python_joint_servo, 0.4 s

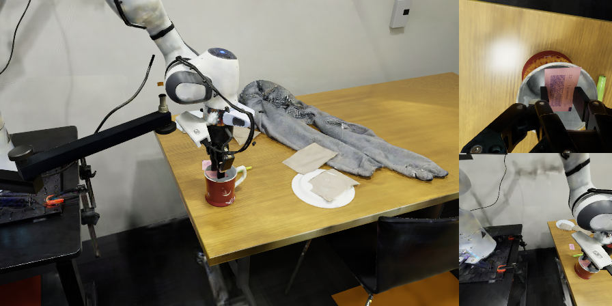R joints -9 36 -2 -118 3 152 -23, 566 -116 97, -3 0 -100, -15 99 1, 34. Camera 281 -1011 779, 28 79 -55, 95 -33 1
arm.servo_j([-0.164, 0.622, -0.032, -2.051, 0.049, 2.647, -0.406])
arm.gripper.move(0.034)

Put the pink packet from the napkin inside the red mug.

arm.servo_j([-0.167, 0.696, -0.029, -2.023, 0.049, 2.721, -0.413])
arm.gripper.move(0.000)
